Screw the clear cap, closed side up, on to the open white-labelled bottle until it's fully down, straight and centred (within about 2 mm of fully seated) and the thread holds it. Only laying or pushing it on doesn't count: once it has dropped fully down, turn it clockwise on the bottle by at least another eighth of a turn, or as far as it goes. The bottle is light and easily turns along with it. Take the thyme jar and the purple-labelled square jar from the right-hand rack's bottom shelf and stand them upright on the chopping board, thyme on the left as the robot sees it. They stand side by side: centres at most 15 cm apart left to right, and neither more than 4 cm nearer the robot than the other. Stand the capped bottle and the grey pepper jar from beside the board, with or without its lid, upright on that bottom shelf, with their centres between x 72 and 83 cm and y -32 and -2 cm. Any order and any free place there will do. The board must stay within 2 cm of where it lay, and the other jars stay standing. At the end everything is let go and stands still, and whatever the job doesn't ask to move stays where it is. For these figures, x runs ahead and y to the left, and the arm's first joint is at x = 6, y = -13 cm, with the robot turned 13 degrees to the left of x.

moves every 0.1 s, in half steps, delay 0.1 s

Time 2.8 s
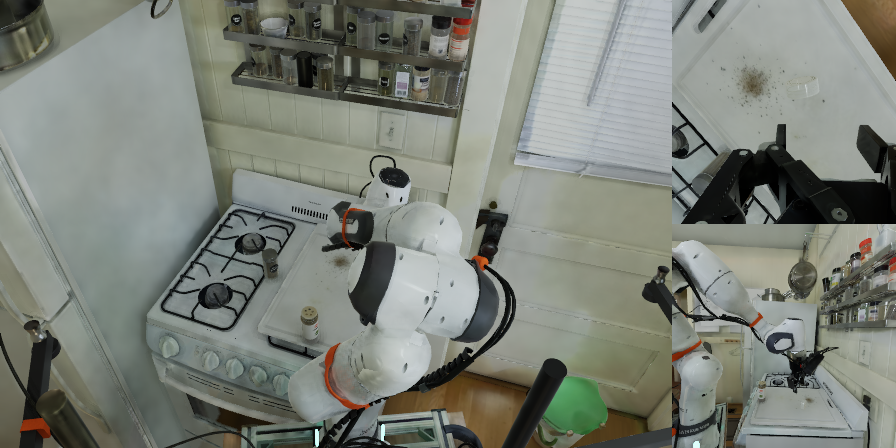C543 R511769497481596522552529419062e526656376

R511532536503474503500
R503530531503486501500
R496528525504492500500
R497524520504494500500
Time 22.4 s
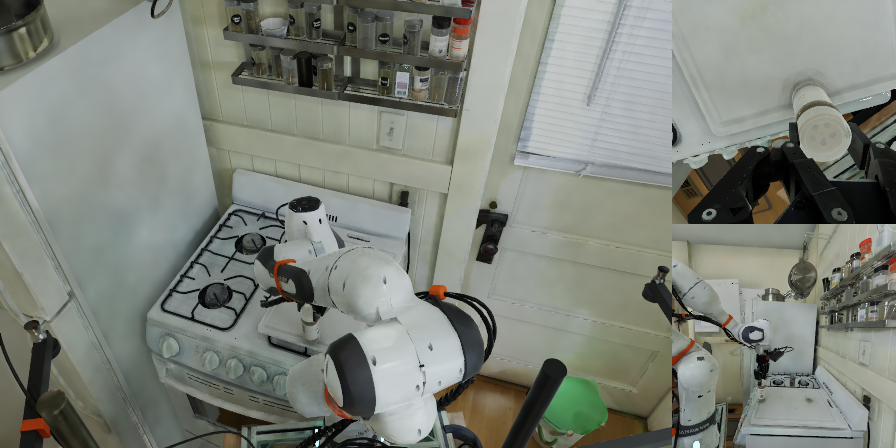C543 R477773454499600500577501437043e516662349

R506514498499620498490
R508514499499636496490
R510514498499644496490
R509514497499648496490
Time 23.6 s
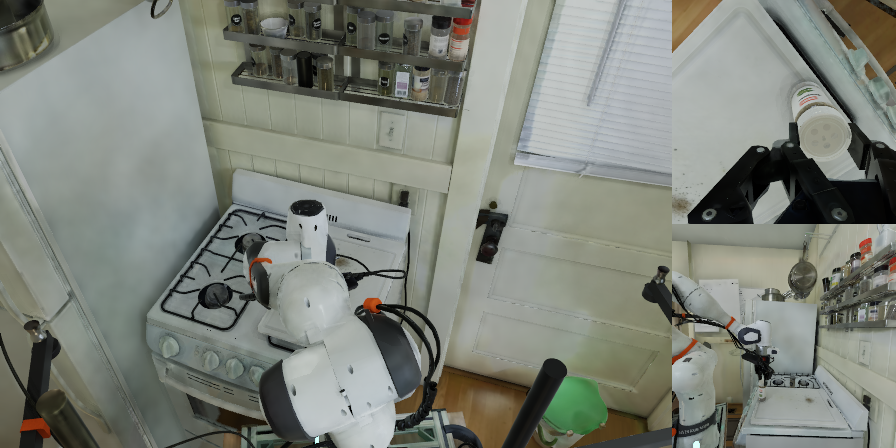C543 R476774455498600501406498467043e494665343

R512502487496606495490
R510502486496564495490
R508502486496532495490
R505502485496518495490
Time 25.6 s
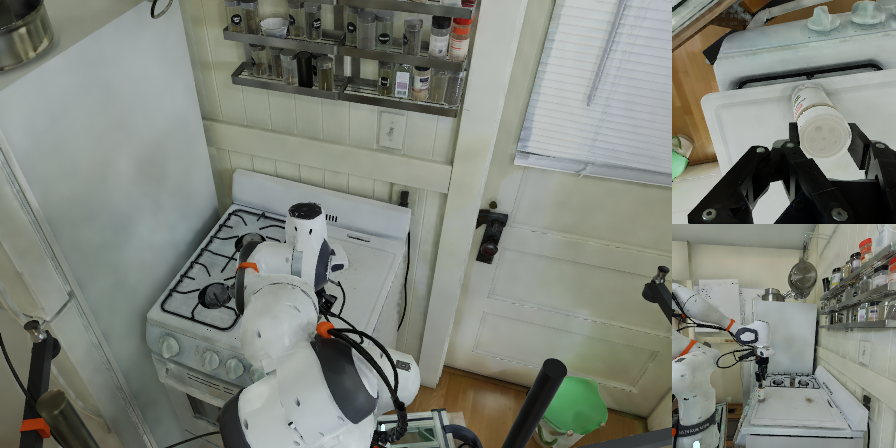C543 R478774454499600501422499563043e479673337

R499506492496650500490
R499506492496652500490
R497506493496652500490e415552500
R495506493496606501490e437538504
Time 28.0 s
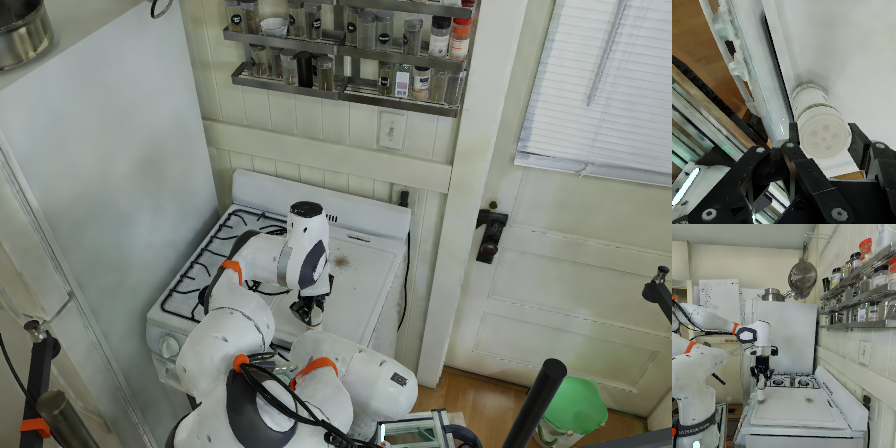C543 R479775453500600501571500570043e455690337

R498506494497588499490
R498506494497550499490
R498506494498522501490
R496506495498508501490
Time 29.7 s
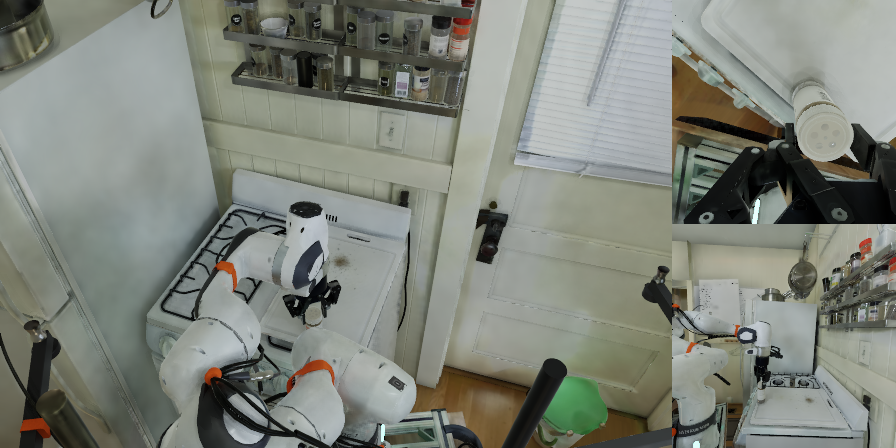C543 R480776452501600499593499538057e449696337

R492494507501498502506
R492492507
R492492507
R492492507
R494492507
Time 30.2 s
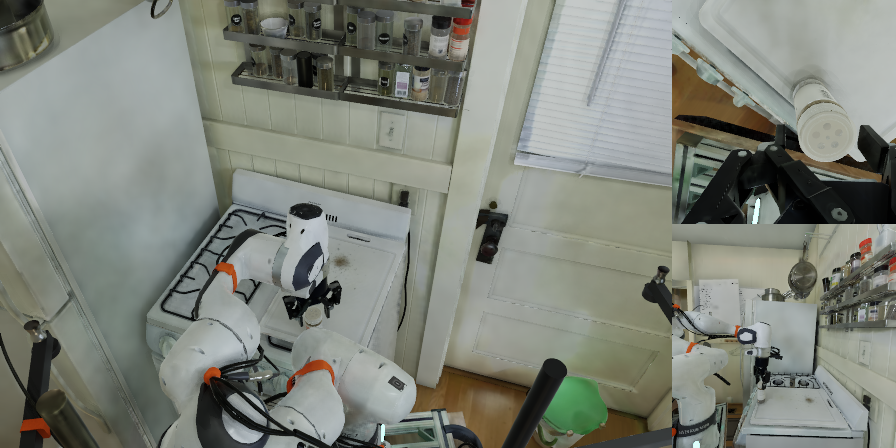C543 R480776452501600499593500538063e449696337

R496494506
R499496503
hold
R503482503
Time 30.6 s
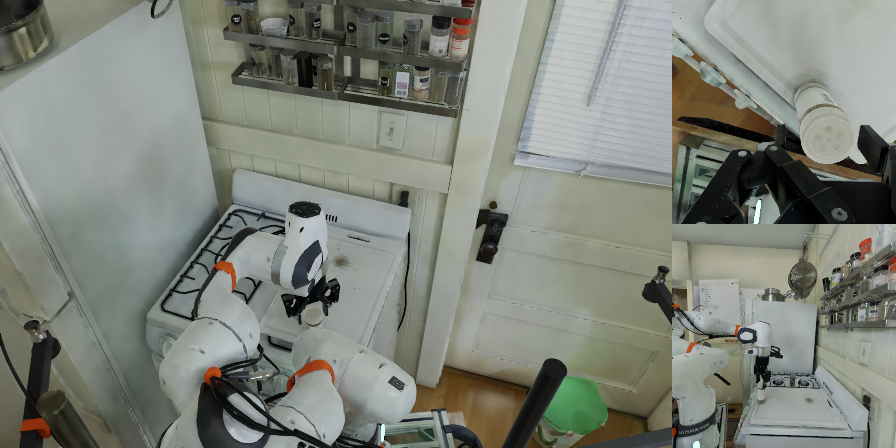C543 R479775453500600500593500538063e449696338

R506466504
R507446502
R509432497
R509446495500452496500
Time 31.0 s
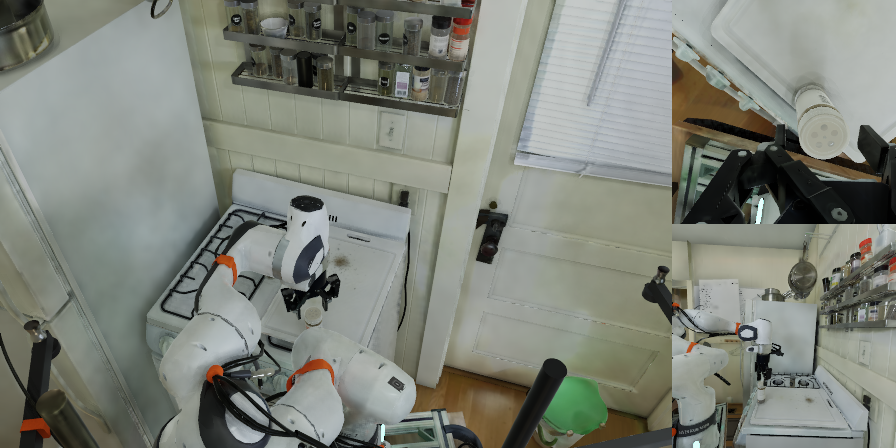C543 R478769454498600500593502538063e449695338

R511466494500408496500e534480481
R508486488500372494500
R506498487500356494500
R504504492500348496500
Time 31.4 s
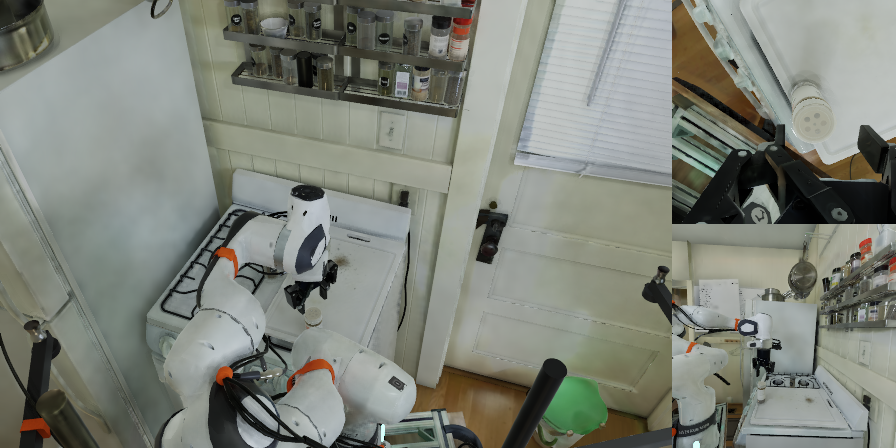C543 R479764454499600501561500579063e454691337

R505510492499346496500
R507514491499344496500
R507516491499344496500
R508516493499344496500
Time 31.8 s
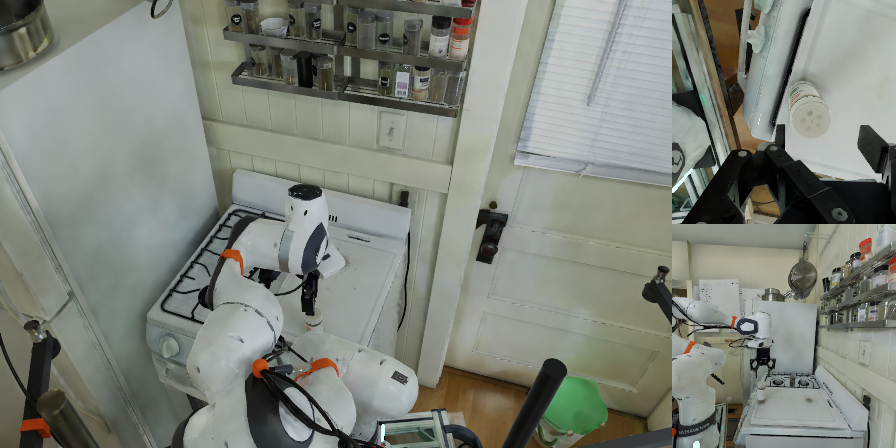C543 R479763454499600500487500599063e465683335

R506514493500344496500
R506514493501344497500
R507514495503342497500
R507514495503342497500
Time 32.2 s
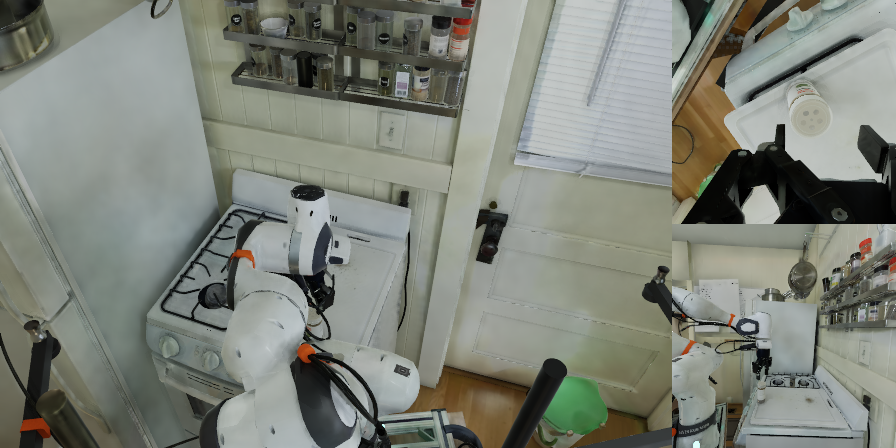C543 R479764454498600499421499561063e478676335

R507514495502342495500
R505512496502342495500
R503512497505342496500
R504510499505342496500
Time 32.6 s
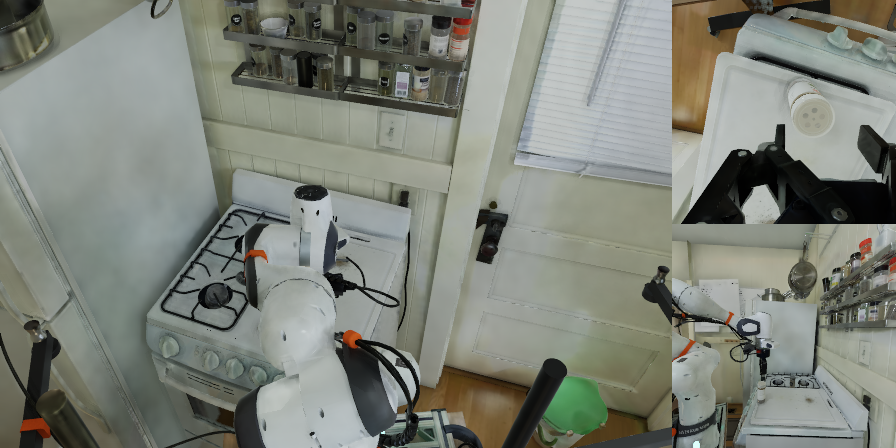C543 R479764453498600498401498486063e491670337

R504510499505342496500
R502510499506342498500
R500510500506342498500
R502468510504378483500
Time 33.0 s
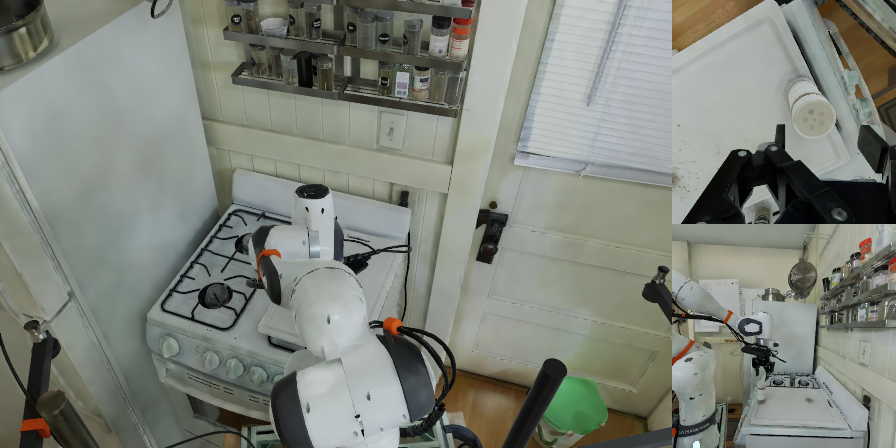C543 R480764453498600497440497420063e501667339

R505426519508414469500
R508392550511440460500
R513376576510454453500
R517378596508460452500
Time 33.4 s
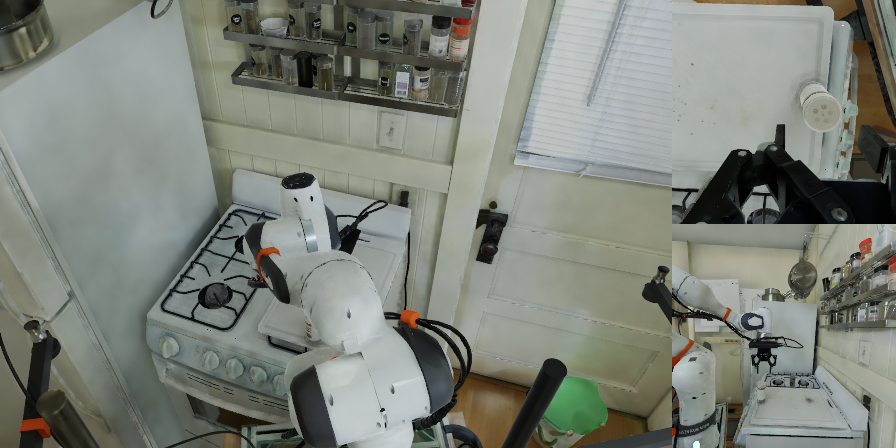C543 R481753458513599504473507404063e505665343

R520386610505464451500
R521392620503466450500
R520394623503466450500
R518394623505466449500
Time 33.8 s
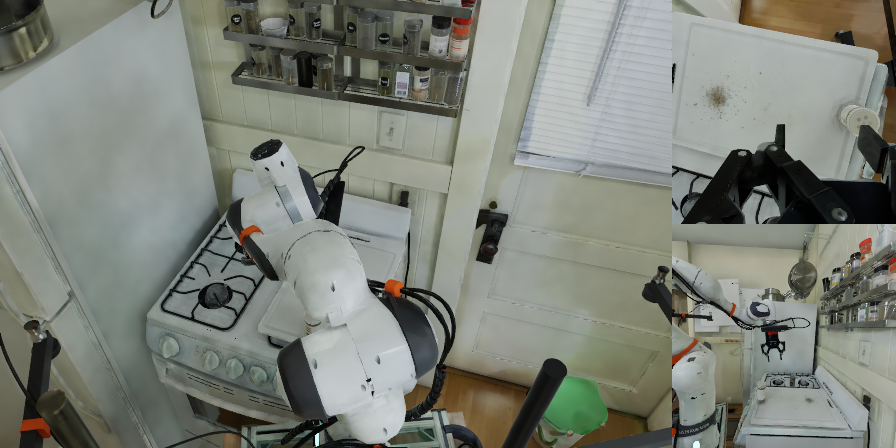C543 R486736474534593512491516402063e500660352

R516390622505466449500
R513388621505466449500
R512386619505466449500
R510384620507466450500
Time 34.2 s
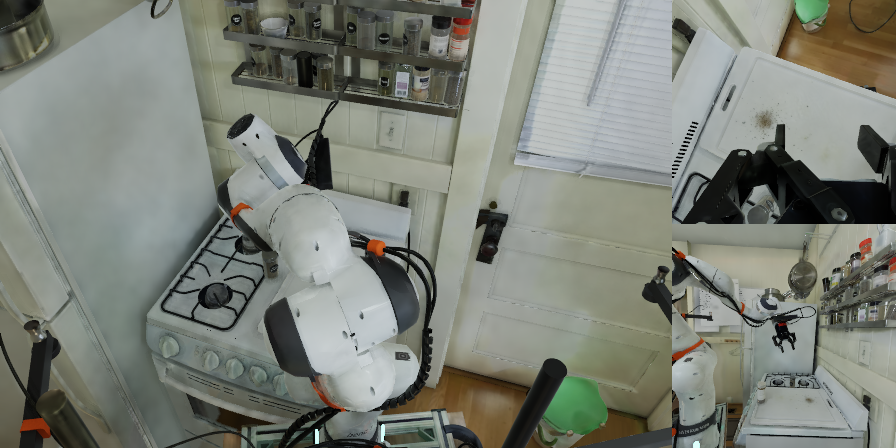C543 R490721492552582521511518402063e495655365

R508384619507468450500
R507384617507468450500
R505382618507468450500
R503382618507466450500
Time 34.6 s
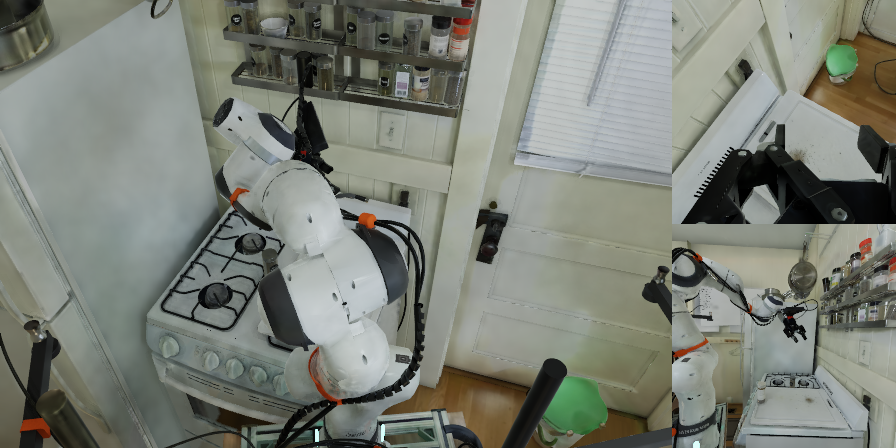C543 R494706510566567533530517406063e493653376

R502380619507466450500
R498380620508466452500
R495380624510466453500
R493382624509464456500
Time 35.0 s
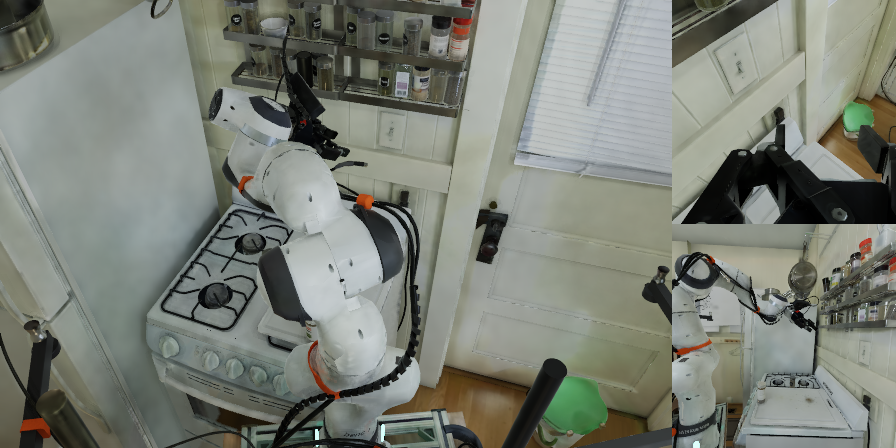C543 R499690527575549545546511412063e492652385

R490384623509464456500
R494392615509468460500
R496398608508472465500
R493422584506478476500
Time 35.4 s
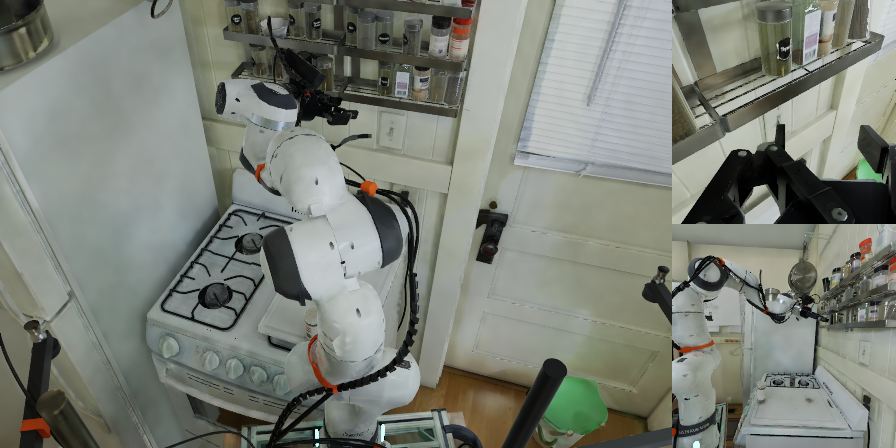C543 R503676544576532556558503419063e493652393

R488442560503484486500
R483458540503486490500
R479464529504488492500
R479466523504488492500
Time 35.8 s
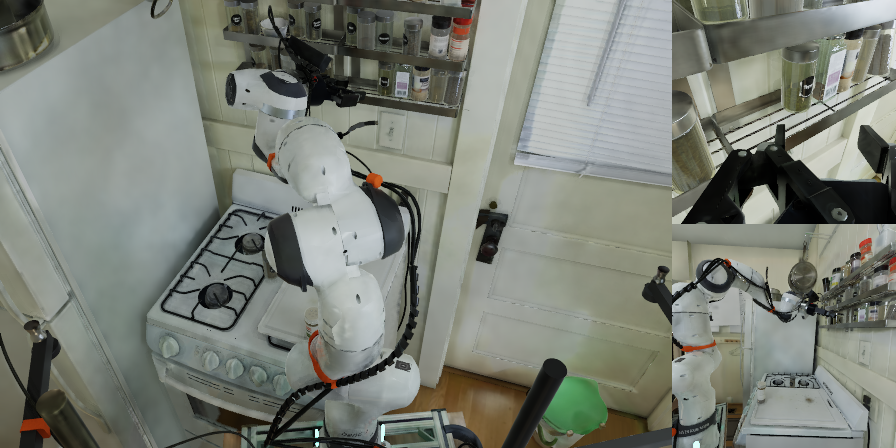C543 R507672551576529558560500420063e494652399

R479468518504488494500
R479470518504488494500
R479470518504490494500
R476472515504490494500
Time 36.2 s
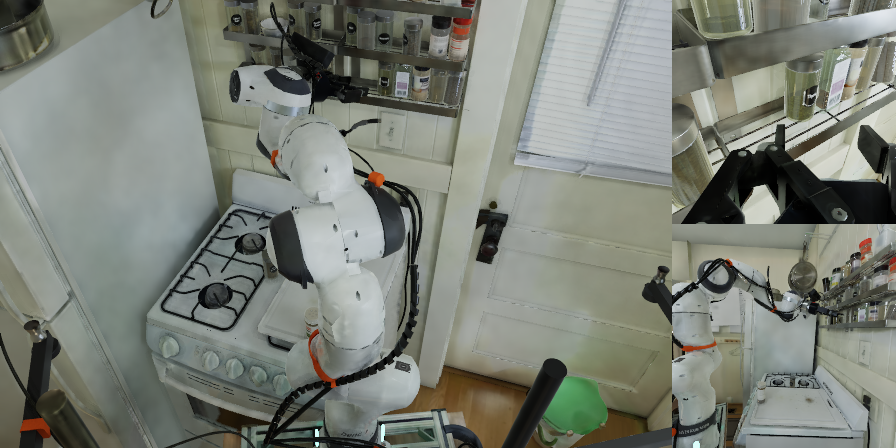C543 R508670553576529558561500421063e494652400

R473474512504490494500
R469476509504490494500
R469476507504490494500
R469478507504490494500
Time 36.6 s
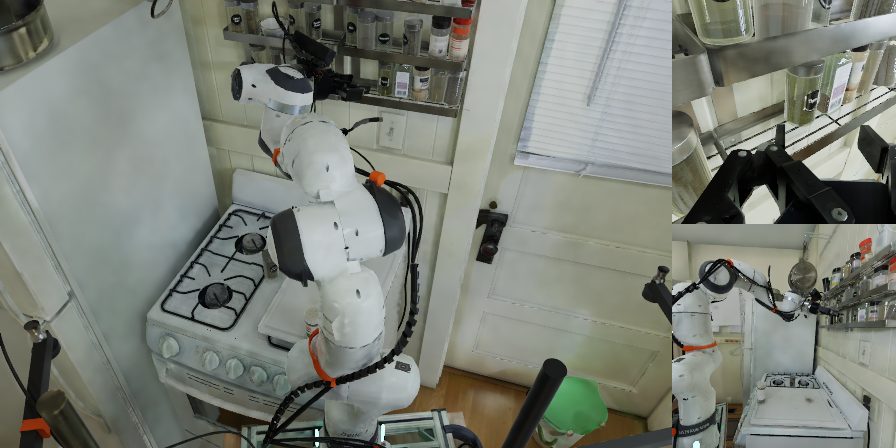C543 R509670554576529558561500421063e494652401

R468478506504490494500
R471482502503492497500
R478488499501494497500
R486492497
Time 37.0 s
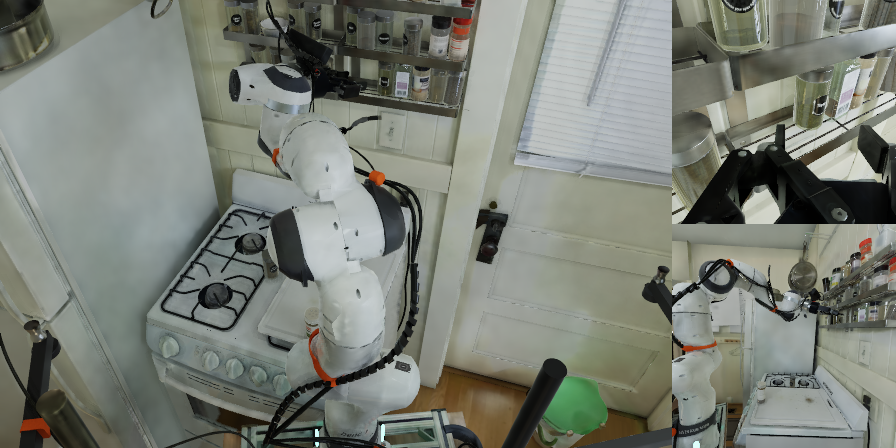C543 R506668555574527562564500423063e494652401

R496494495
R500498494
R502498495
R502500495
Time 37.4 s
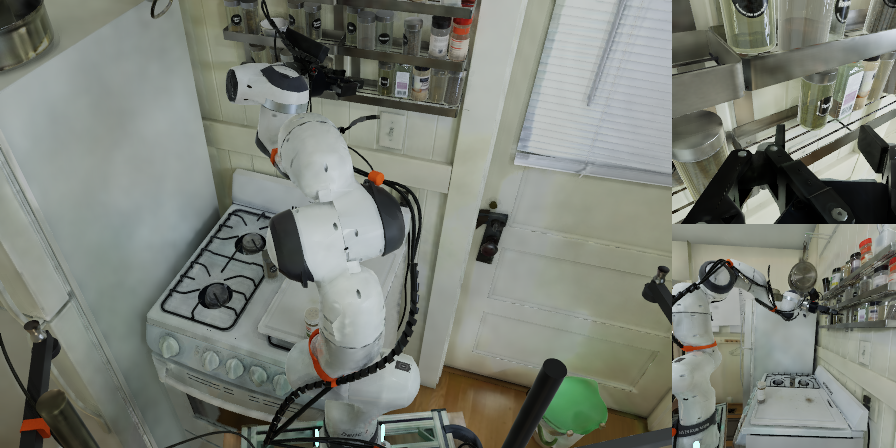C543 R505667555574526562565500424063e494652401

R502502495
R503504497
R503504497
R503504497
R503504497
R503504497
R503502497
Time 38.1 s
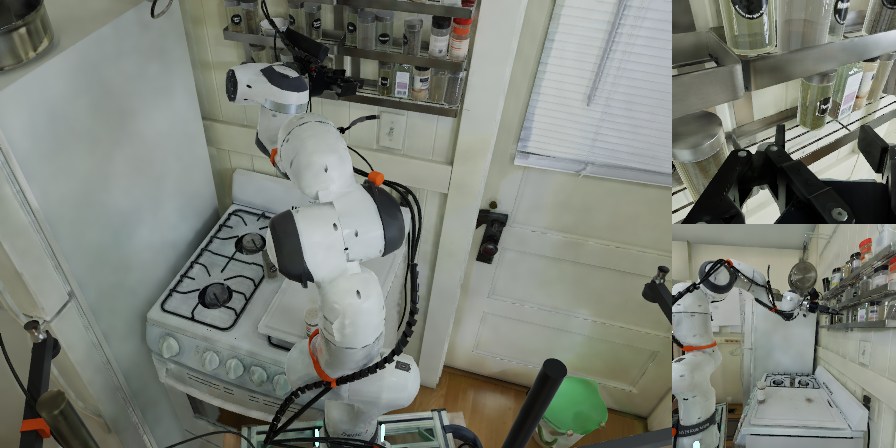C543 R505667555574526562565499424063e494652400

hold
hold
hold
hold
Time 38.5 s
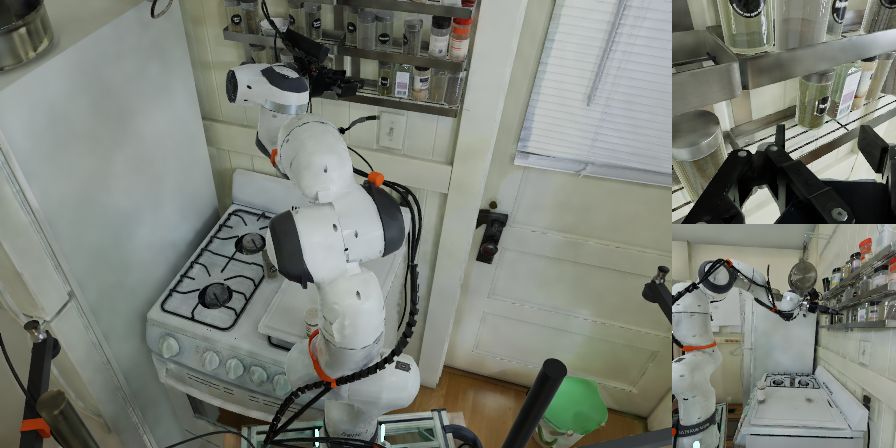C543 R505667554574526562564499423063e494652400

hold
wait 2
R519510516505502496490
R538520533508504493490
R553526546511506489493
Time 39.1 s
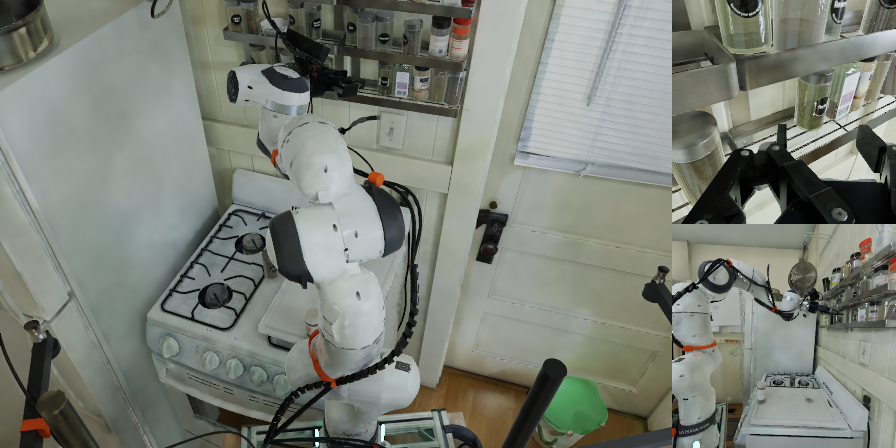C543 R507667555575524562564498423053e494652401

R558534558514506491500
R553532561512504493500
R546526560511502494500
R530514546507502497500
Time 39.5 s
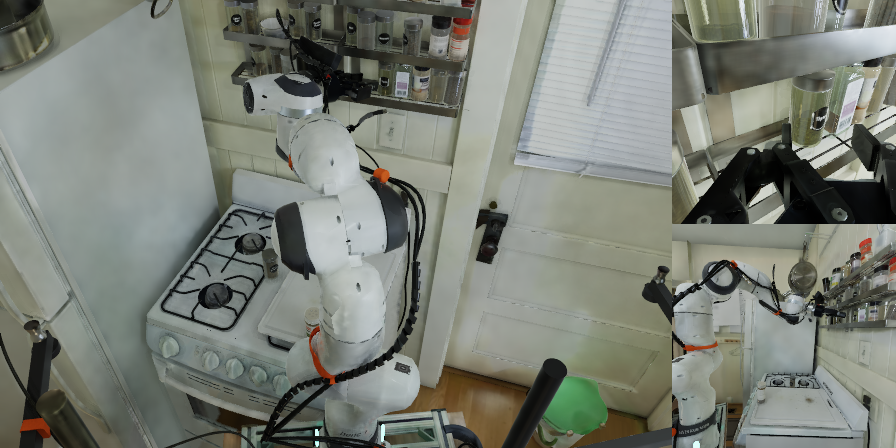C543 R517672561577518561562497422054e496653405

R522504543508502499500
R518498542507500502500
R515494541507500502500
R517496541507500502500
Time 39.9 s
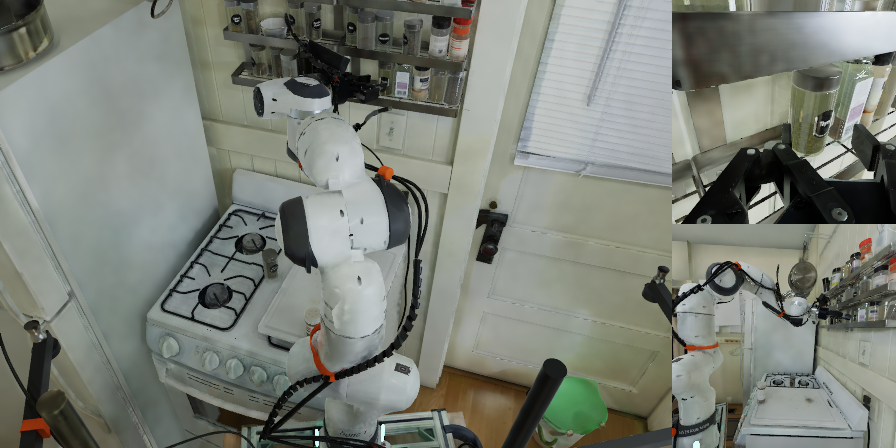C543 R521674563578517560562497421054e497654408

R515498539507500502500
R512498538507500502500
R506498534507500502500
R506498534507500502500
